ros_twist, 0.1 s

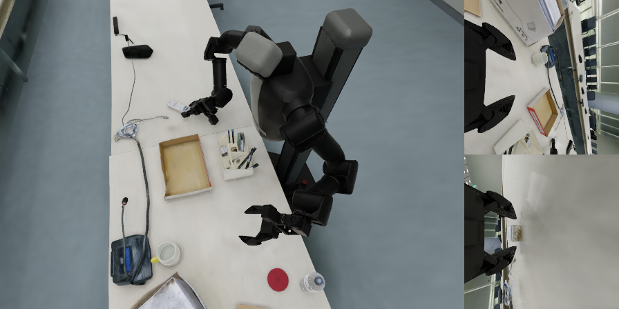R 390 -428 15, 54 -57 -61, 73 69 0, 75. L 274 413 215, 71 -39 -59, -49 -87 -1, 92. Camera 379 680 1208, -13 -51 -85, -97 26 0

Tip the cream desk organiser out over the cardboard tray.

right_twist: {linear: {x: -0.001, y: -0.002, z: 0.007}, angular: {x: 0.00, y: 0.00, z: 0.00}}
right_gripper: {position: 0.075}
left_twist: {linear: {x: 0.002, y: -0.263, z: -0.017}, angular: {x: 0.08, y: 0.18, z: -1.02}}
left_gripper: {position: 0.092}
